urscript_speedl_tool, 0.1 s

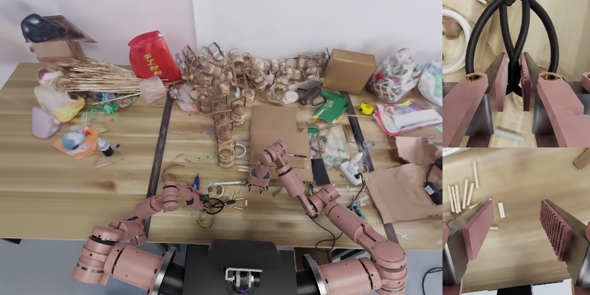R 154 1152 506, -1 100 5, 97 2 -25, 44. L -67 1191 440, 42 90 9, 20 0 -98, 11. Camera 1267, -1 84 55, 100 1 0

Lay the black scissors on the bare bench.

speedl(in_tool([0.031, 0.092, 0.003, 0.07, 0.10, -1.78]), a=5) # right
rq_move(115) # right
speedl(in_tool([-0.258, 0.003, -0.117, -0.30, 0.02, 0.58]), a=5) # left
rq_move(255) # left
